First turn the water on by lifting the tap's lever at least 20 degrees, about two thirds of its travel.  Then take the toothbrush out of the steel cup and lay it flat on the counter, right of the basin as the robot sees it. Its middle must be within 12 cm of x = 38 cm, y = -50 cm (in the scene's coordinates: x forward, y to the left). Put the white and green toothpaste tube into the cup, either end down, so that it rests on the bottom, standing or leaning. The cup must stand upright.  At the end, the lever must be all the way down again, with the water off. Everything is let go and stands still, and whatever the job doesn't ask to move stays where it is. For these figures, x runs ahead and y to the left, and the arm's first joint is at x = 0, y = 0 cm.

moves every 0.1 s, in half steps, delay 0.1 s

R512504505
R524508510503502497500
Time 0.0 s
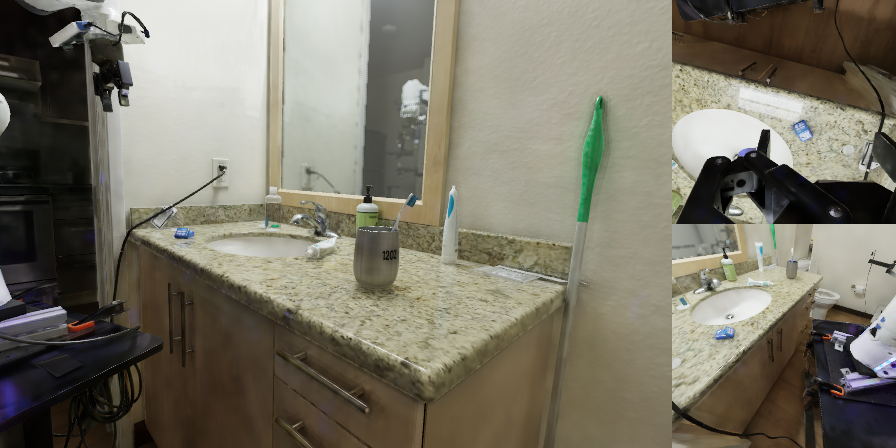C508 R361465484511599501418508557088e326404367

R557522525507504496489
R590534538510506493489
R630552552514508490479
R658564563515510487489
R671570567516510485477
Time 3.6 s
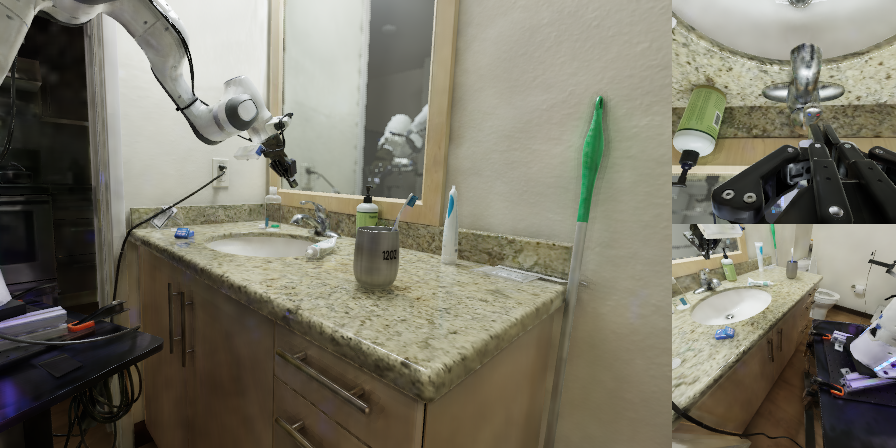C508 R472512534544582536437500577008e375415432

R506602507
R507588504
R506554505
R504528507
R512508513
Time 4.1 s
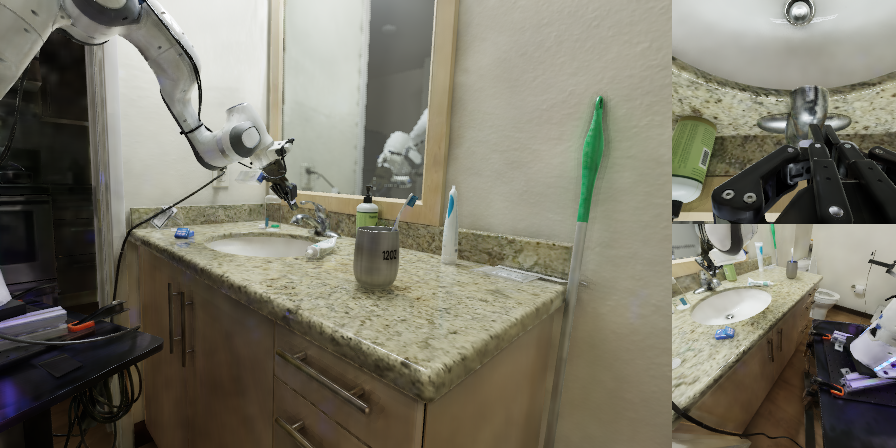C508 R473529534543583536437499577008e380421438

R518498518
R525490520
R527486521
R529478521
R531472520
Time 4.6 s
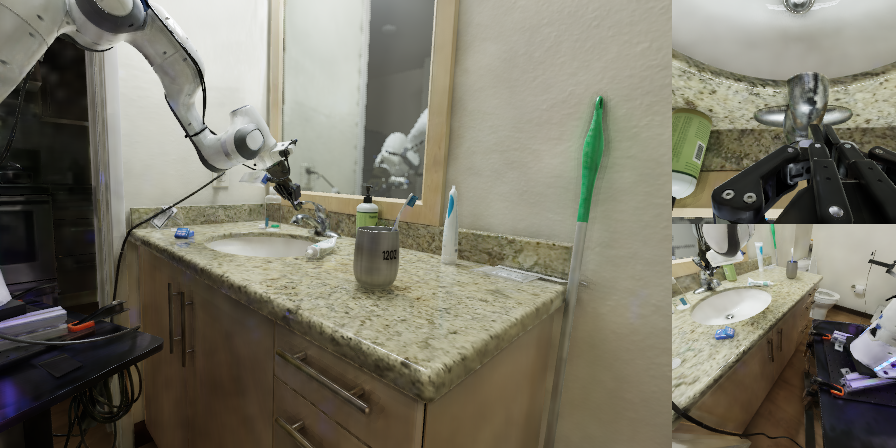C508 R476527538545581537437500577008e381423439

R531466522
R537462527
R539466526
R538472524
R528484519
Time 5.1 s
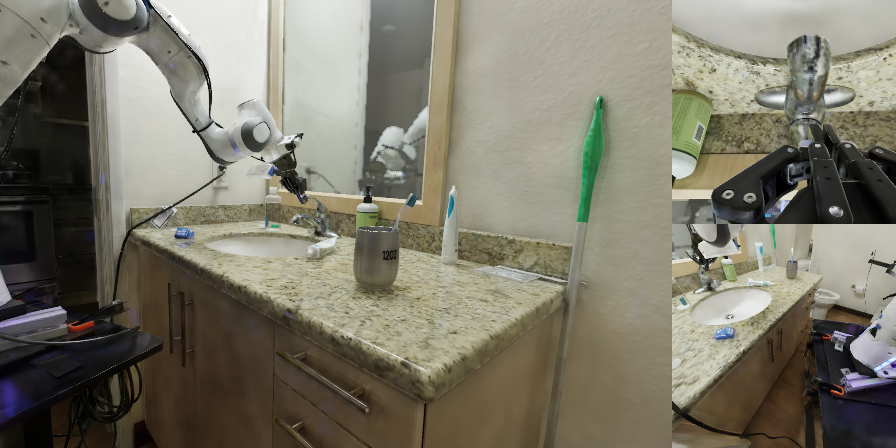C508 R480521542545582536438500578008e383425440

R520492511
R514498504
R509498502
R506498500
R504496499
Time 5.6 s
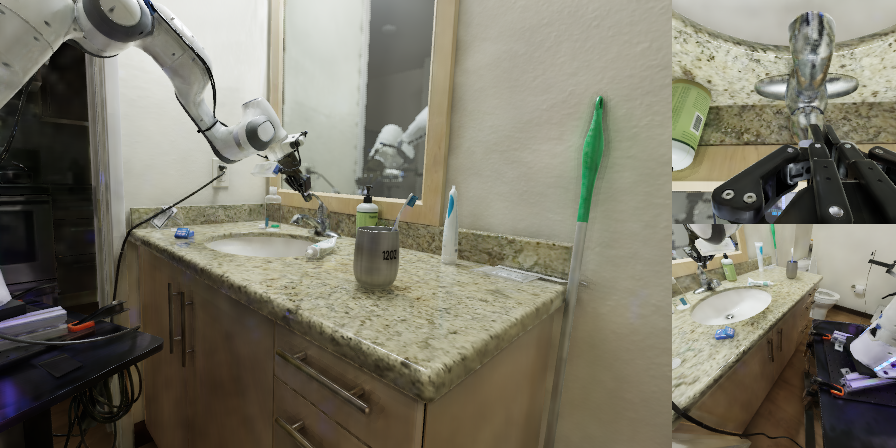C508 R483521543545581536438500578008e384426440

R502496499
hold
hold
hold
hold
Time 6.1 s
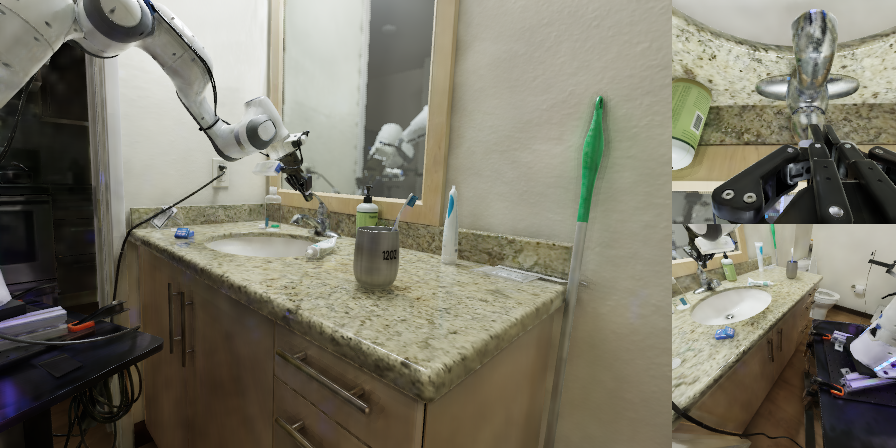C508 R483520543544582536437500577008e384426440

hold
R490494493
R482488487
R469474459500502500500
R457458431501506502500
R469454392499514502500
R483456361499522504500
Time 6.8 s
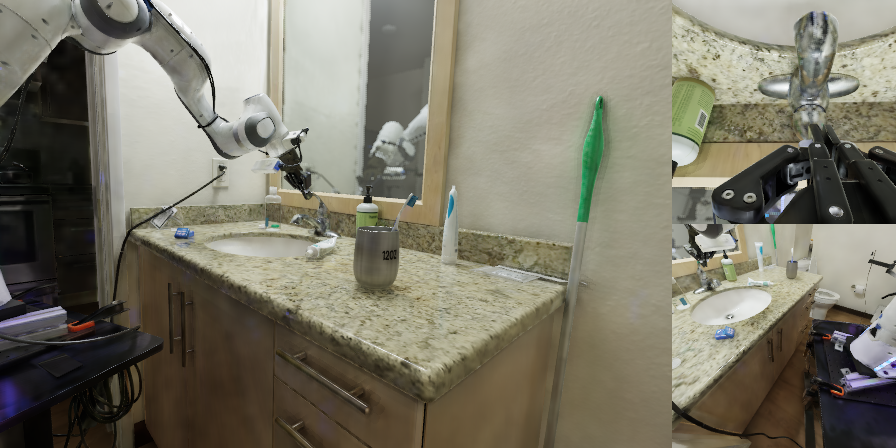C508 R483516540545582535438501578008e382423437

R503466330498530507506
R519476313497536511506
R526482303498540513513
R530482302496544514508
R529482306498544513515
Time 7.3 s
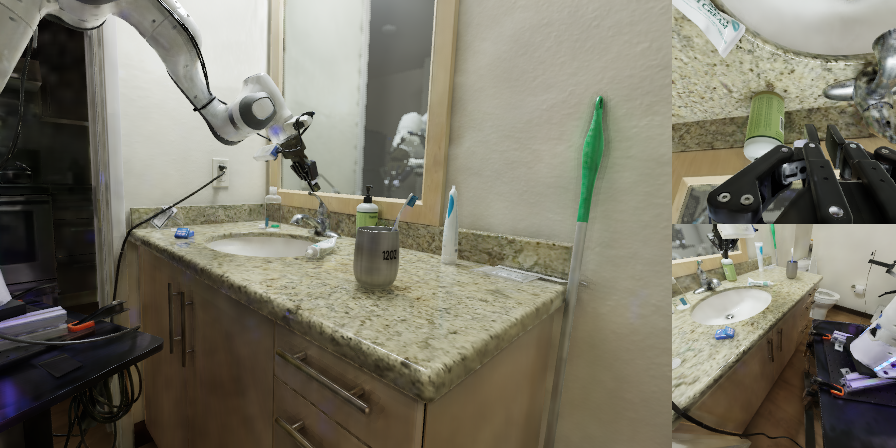C508 R493510509548584524454501589023e379415427

R527482313498544513508
R526482317498544513514
R528482317498544513508
R531480320499544513514
R532480322499544513508
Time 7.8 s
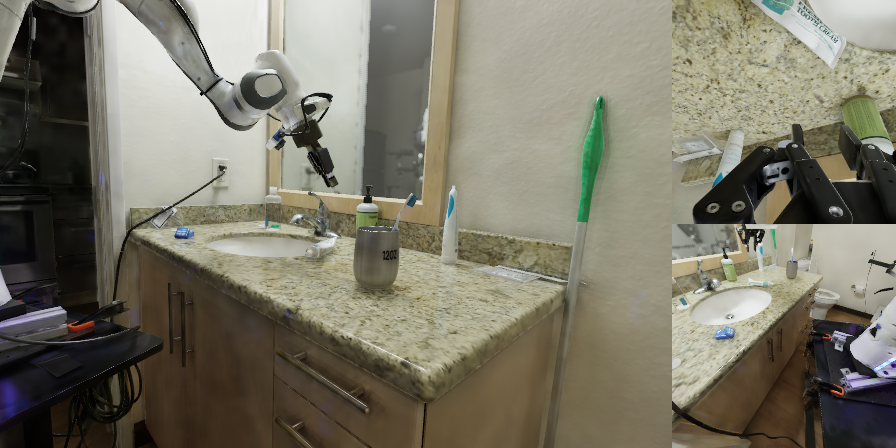C508 R505506476547588509478502598040e378411419

R534480324499544511514
R540480328499544511508
R545478331499544511507
R550478334499544511500
R555480338498544509500
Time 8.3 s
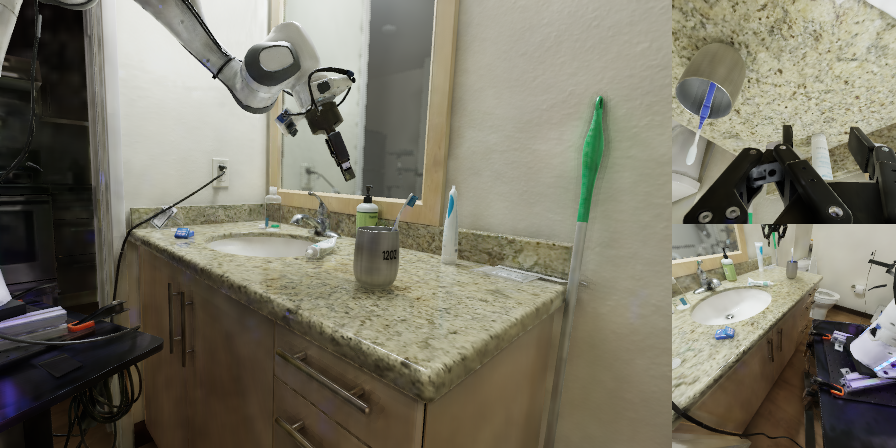C508 R515501442542591496503503600055e380410413

R560484341498542509500
R561504364498538507500
R562522382498534507500
R548530422497524505500
R537532450497518503500
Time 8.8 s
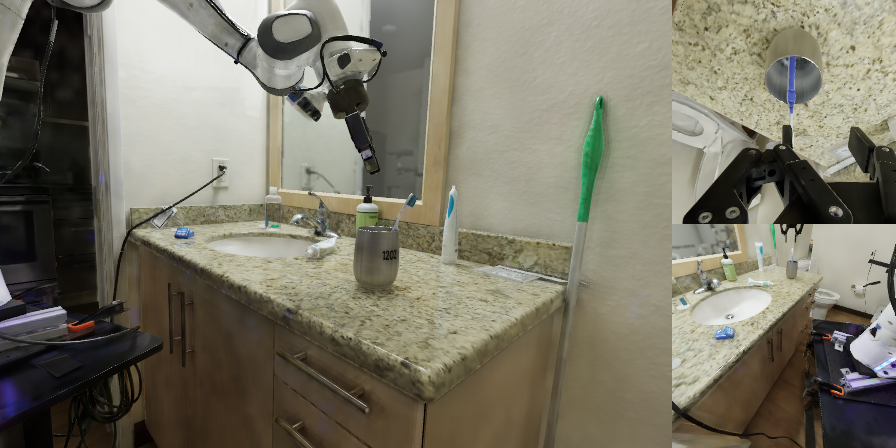C508 R525500415536592487524505597055e386412410

R522524477499512502500
R510514493498508501500
R503506497500508500500
R499502496500506500500
R497502497500506500500
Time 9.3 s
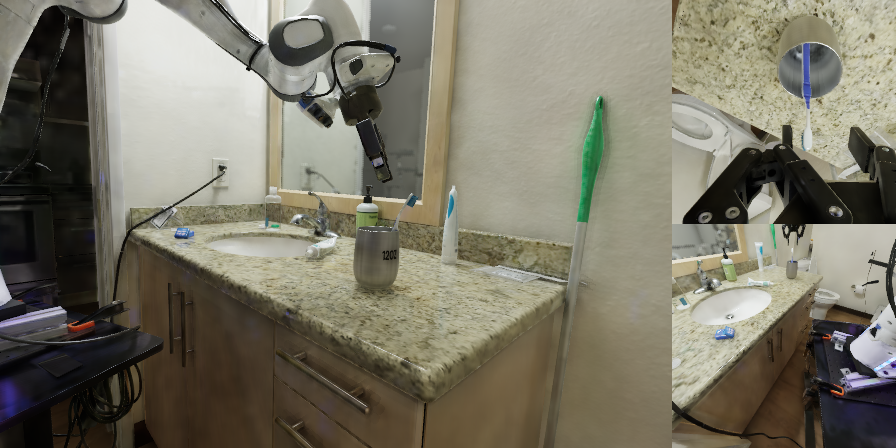C508 R528502413535592485525506597055e390416411

R496504495500506500500
R497504497500506500500
R497504497
R498502499
hold
